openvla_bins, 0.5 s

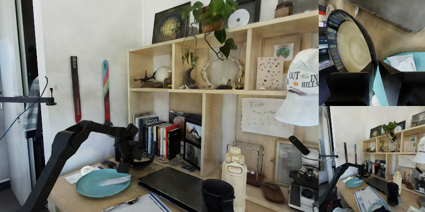R -149 315 956, 15 80 59, -22 60 -77, 6. Camera 507, 0 -99 -11

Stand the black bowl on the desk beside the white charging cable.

150 138 136 130 136 132 0
